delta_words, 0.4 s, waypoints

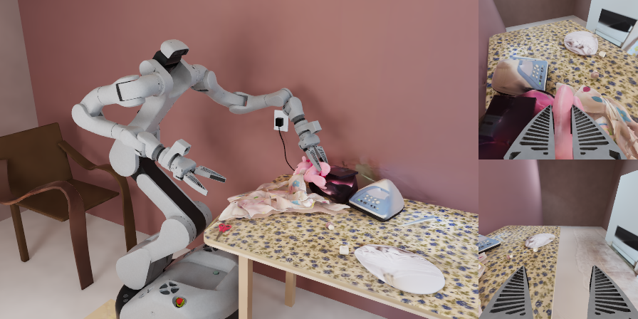R -91 635 1457, 83 35 -43, -46 0 -89, 119. L 386 716 1860, 38 72 -58, -83 0 -55, 33. Base. Camera 887, 0 34 94, 100 0 0

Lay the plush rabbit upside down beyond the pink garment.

L left 3 up 40 near 6 cw 1 close 33
